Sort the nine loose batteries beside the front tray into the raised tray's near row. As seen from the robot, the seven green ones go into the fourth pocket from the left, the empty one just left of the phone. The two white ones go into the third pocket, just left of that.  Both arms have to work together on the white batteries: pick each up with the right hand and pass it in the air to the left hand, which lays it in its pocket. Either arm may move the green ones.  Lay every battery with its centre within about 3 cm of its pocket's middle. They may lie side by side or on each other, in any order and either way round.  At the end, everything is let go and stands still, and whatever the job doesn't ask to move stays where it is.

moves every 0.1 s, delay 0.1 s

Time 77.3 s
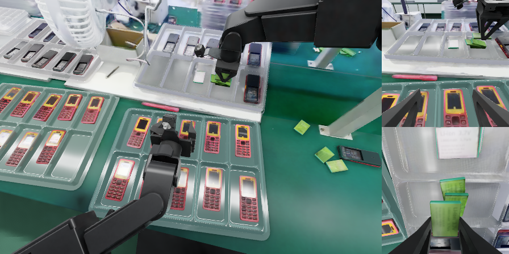C561 R526609363504599512525487596034e573519313 L488607317516526595599500483070e417603235

R515514509500503499490
R507505503
R503500502e504504499
R502500501e504503499
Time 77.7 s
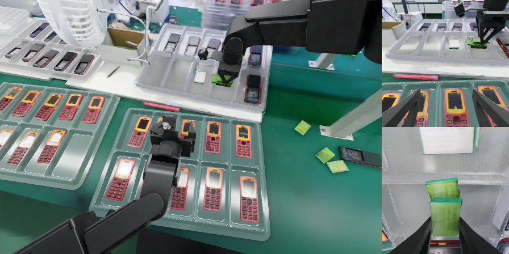C561 R530613366505599512526487596034e571523313 L488607317516526595599500483070e417603235

hold
hold
hold
R500503500
R501506500
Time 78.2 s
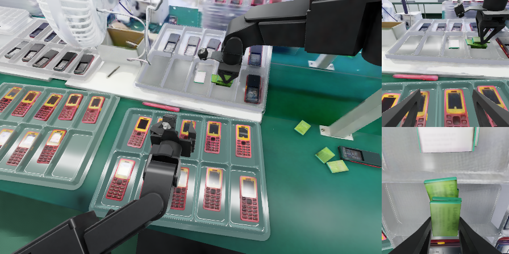C561 R530613366506599512525487596034e571523313 L488607317516526595599500483070e417603236

R501506500
R503505500
R504505500500501499516
R504505500500501499516
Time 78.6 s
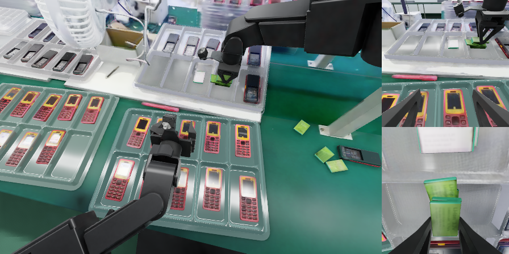C561 R529614366504599512526487596034e571524313 L488607317516526595599500483070e417603235

R504505499500501499514
R501498500
R499495502
R499496502
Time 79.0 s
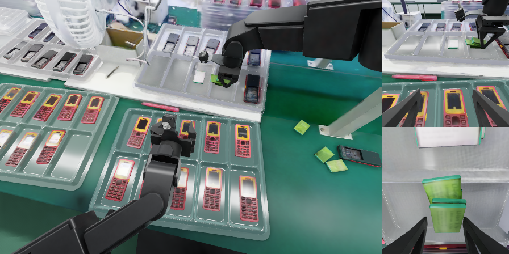C561 R530616365505599511527488596048e571525313 L488607317516526595599500483070e417603235

R500496502
R499489501
R499481500
R505470490499492501515
R514463481497484502515
R526473473497476501508
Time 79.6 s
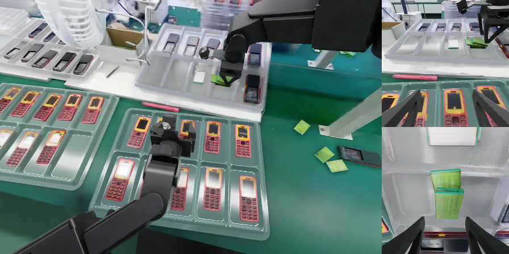C561 R531609363505599511519488598058e575520312 L488607317516526595599500483070e417603235

R533488468497470500500
R533503461493468499500
R532506463493468499500e531501487
R530505467495469500500e533505485
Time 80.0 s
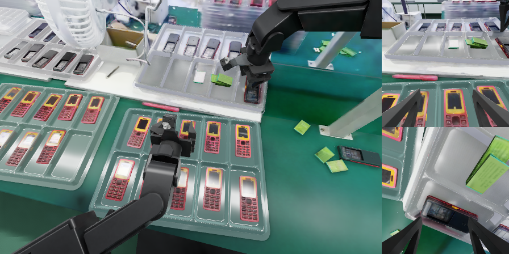C561 R545605351503600507473494596062e589513307 L488607317516526595599500483070e417603235

R529507466494470503500
R536518456493476502500
R539522453494483502500
R547526455496490501500
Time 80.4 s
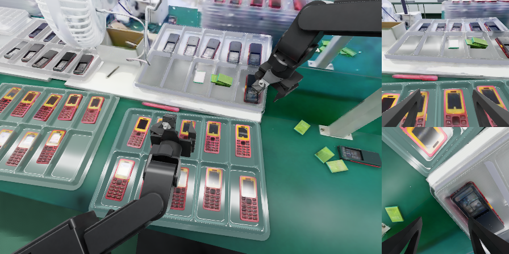C561 R558607342501600504440498580062e600514301 L488607317516526595599500483070e417603235

R548530457497498502500
R551536464
R551539469496501500500
R539535481497501500500
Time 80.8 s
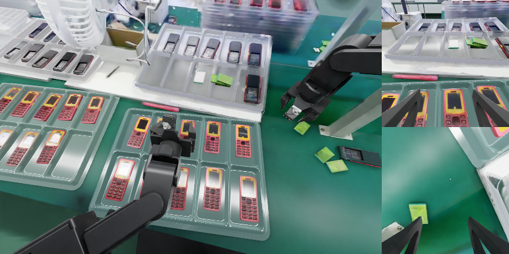C561 R581620327499600502432498574062e616519289 L488607317516526595599500483070e417603235

R531531489
R523521495
R518515495498502498500e505513493
R511509496e505511494
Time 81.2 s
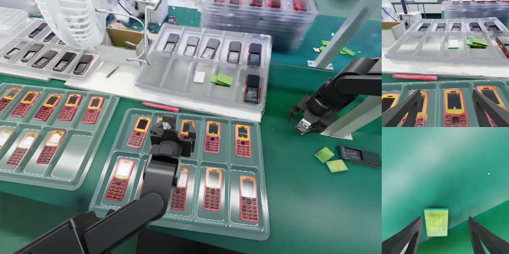C561 R591629324499600501432499573062e619523286 L488607317516526595599500483070e417603235

R503505496
R502501498
R502501498
R502501498
R502501498
R502501498
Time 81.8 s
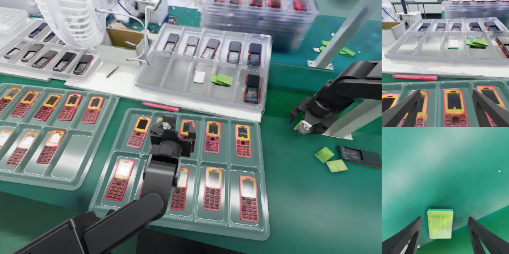C561 R592631324500600501432499573062e619525285 L488607317516526595599500483070e417603235

R502501498
hold
hold
hold
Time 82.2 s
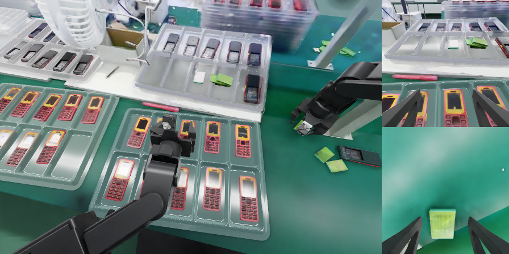C561 R593631324500600500433500574062e620525285 L488607317516526595599500483070e417603235

hold
R502502500
R504505501
R505506500
R505506500
R502503500
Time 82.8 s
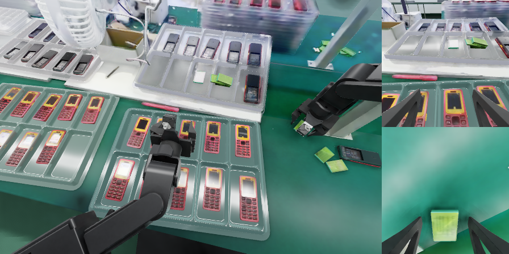C561 R594632324499600500434500575062e620526285 L488607317516526595599500483070e417603235

R502502500
hold
hold
hold
hold
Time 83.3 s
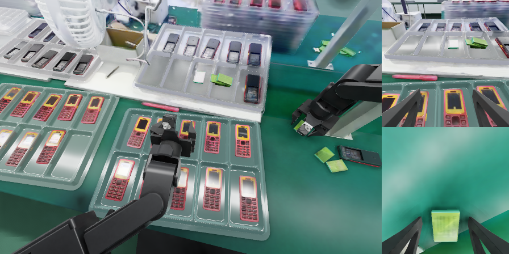C561 R594633324499600500434500575062e620526285 L488607317516526595599500483070e417603235

hold
hold
R499500500501500500460
R500500500501500500460
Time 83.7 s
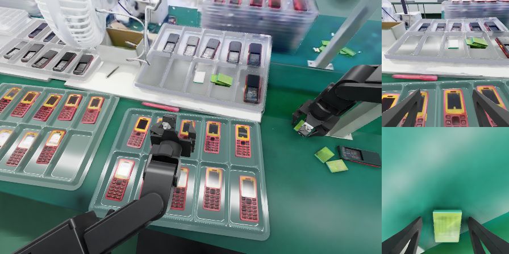C561 R595633324500600500433500575054e620526285 L488607317516526595599500483070e417603235

R498500498499500501460
R498500499499500500468
R500500499500500500468
R499500500500500500468
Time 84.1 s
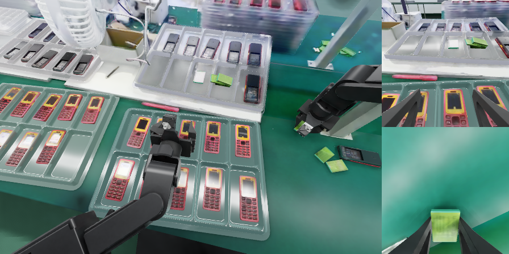C561 R595633324499600500433500575034e620526285 L488607317516526595599500483070e417603235

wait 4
R496493500
R493487501
R480470505
R470455512502500502490
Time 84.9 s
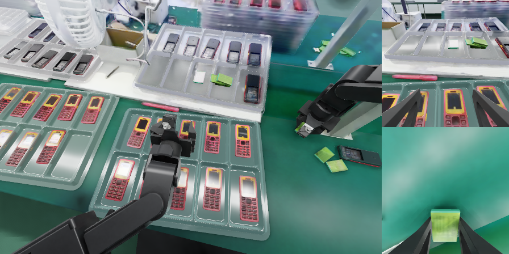C561 R594632322502600497434503575034e619525285 L488607317516526595599500483070e417603235

R454448526504499504490
R445452530503499503490
R438461536503500502490
R438466540504503503490
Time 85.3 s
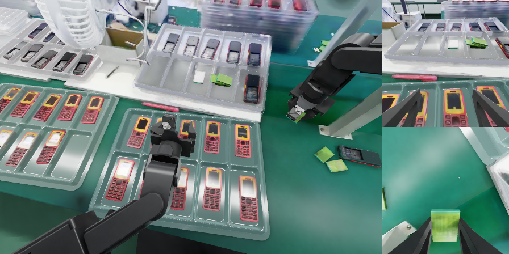C561 R578616328501600498435503576034e615520290 L488607317516526595599500483070e417603235

R445473544505516501490
R449476545506527501490
R455484546508531501490
R460489539506532500490
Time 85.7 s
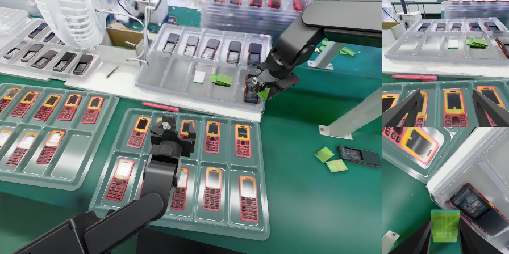C561 R554607342499600503458497591034e601521300 L488607317516526595599500483070e417603235

R463493535504531499490
R458493538506531500490
R453497539506529500490
R450503537504527501490
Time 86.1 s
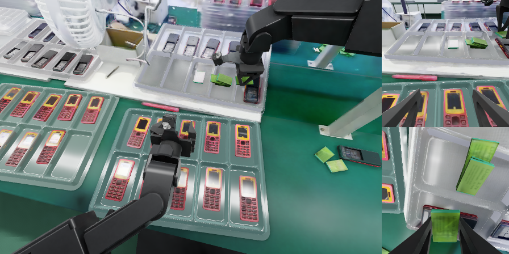C561 R537605357504599510504489599034e587522308 L488607317516526595599500483070e417603235

R464515527502517502490
R482521518501509502490
R505517512501506500490
R512512509501503500490
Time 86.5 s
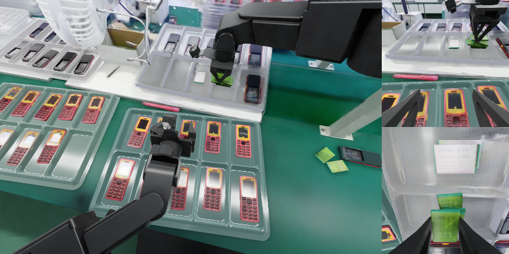C561 R523611365505599511524488596034e572528312 L488607317516526595599500483070e417603235

R509504506
R508503506
R509503505501503499490
R509503505501503499490
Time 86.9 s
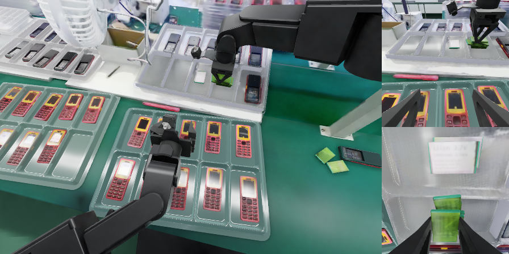C561 R524612366504599511524488596034e572529312 L488607317516526595599500483070e417603235

R508503505501503499490
R508503505
R509503505
R508503505
R508503505
R509503505
R509503505
R508503505
R508503505
R509503505501502499516
R509503505501502499516
R508503505501502499514
R508503504
R506503502
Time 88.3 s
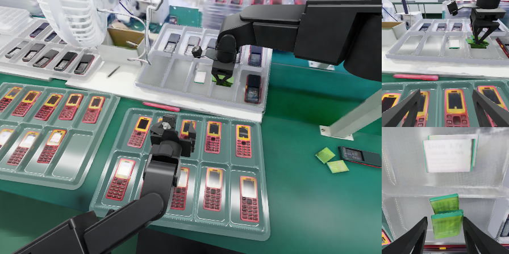C561 R525613367504599512526487596048e571529312 L488607317516526595599500483070e417603235

R503501501
R501498502
R500490501
R500484500
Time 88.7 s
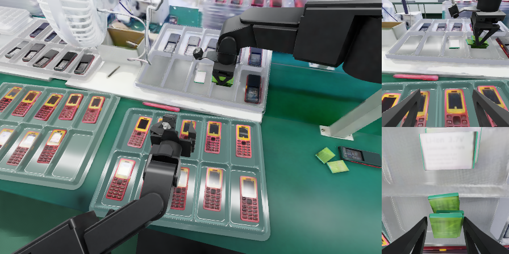C561 R526614366505599512526487596048e572529312 L488607317516526595599500483070e417603235

R505472493500498502509
R508459488500496503509
R523466474499490505505
R532480461498486507500
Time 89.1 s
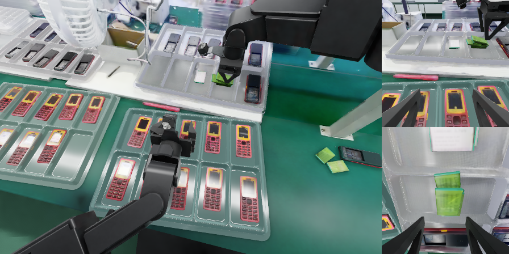C561 R531606363505599511523488597055e581525310 L488607317516526595599500483070e417603235

R541496452496483506500
R540503450496481506500
R537509451496481506500
R538514451495480506500
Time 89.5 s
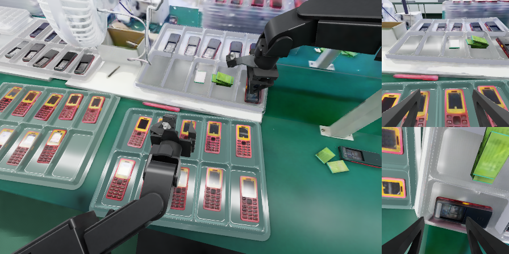C561 R547604346494600507500493600056e602522300 L488607317516526595599500483070e417603235

R538523451494482505500
R537527453494484505500
R528534461495487505500
R521538470497490505500
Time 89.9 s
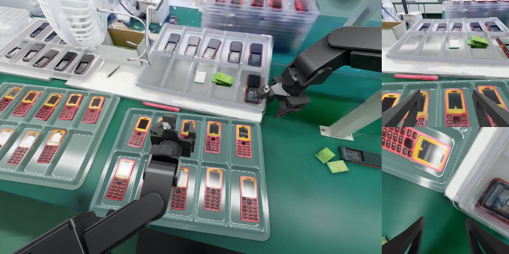C561 R564615329487599498473498596056e615525290 L488607317516526595599500483070e417603235

R505534482498493503500
R495527492498498502500
R492517501
R492513502
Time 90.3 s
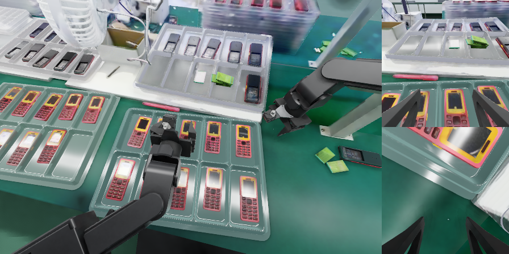C561 R567628322484598494465500594056e617532287 L488607317516526595599500483070e417603235

R495506501
R497502500
R498500501
R497500500
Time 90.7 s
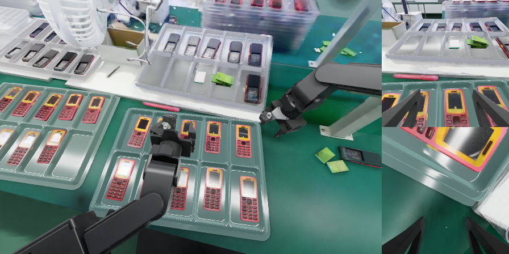C561 R566631322483598494465500594056e616534288 L488607317516526595599500483070e417603235

R497500501
R497500500
R497500500
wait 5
R501493499500503500526
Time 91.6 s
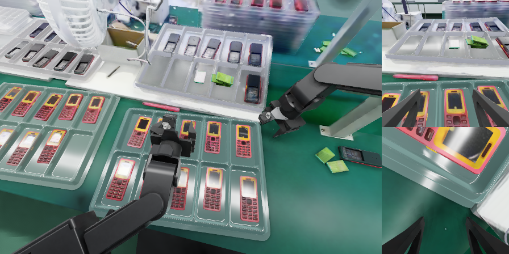C561 R566631322483598494465500594056e616534288 L488607317516526595599500483070e417603235

R503487497499507499526
R512478490499517499514
R523472485500525497500
R530475481500528496500
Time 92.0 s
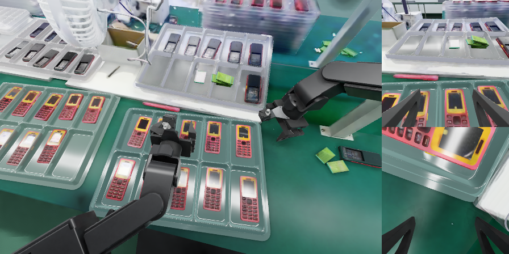C561 R568627319486599495484503599080e619533284 L488607317516526595599500483070e417603235

R525480480500529498500
R522485477499528498500
R522490474498528497500
R522494473498529498500
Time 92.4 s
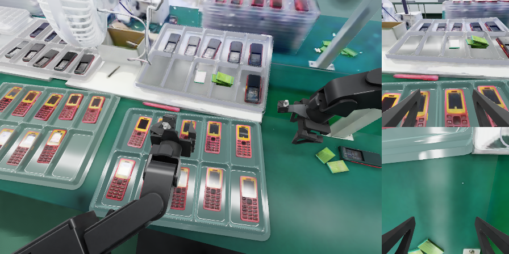C561 R580621313491600501529502596080e630528271 L488607317516526595599500483070e417603235

R521494474498529498500
R525496475498529497500
R525499475499529498500
R530507474498527498500
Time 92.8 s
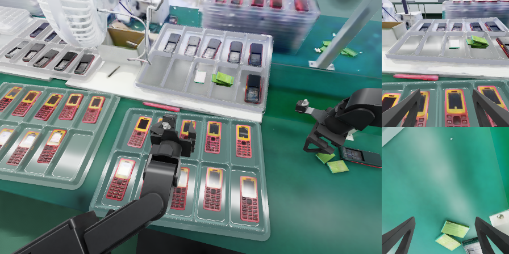C561 R591621305497600502569500573080e636526260 L488607317516526595599500483070e417603235

R535514474498525498500
R529520484498514499500
R521523492498504500500
R517519502
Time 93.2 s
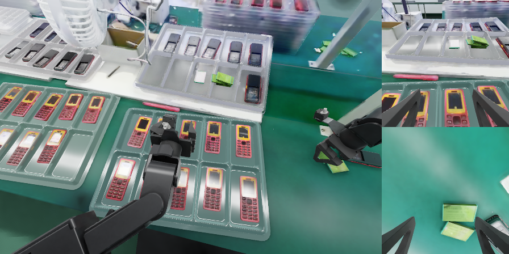C561 R601627298499600501585500552080e638526253 L488607317516526595599500483070e417603235

R511513505
R505506503
R503502500
R501501498
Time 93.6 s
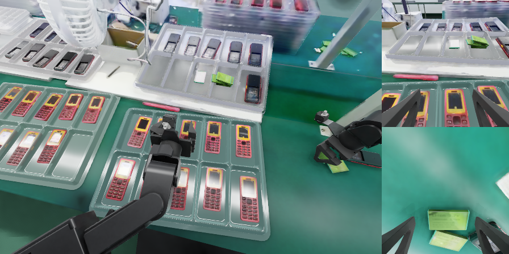C561 R605631300500600501586500551080e638528255 L488607317516526595599500483070e417603235

R501500498
R501500498
R500500498
hold
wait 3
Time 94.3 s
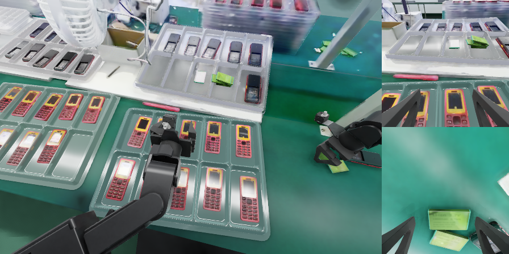C561 R605631299499600501586500551080e638528255 L488607317516526595599500483070e417603235

R503502498
R504505497500502500500
R505506497
R504506497
R503503500
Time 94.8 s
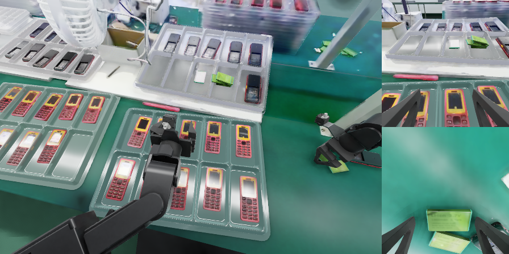C561 R606633299499600500587501550080e638528255 L488607317516526595599500483070e417603235

hold
hold
hold
R499501500500500499460
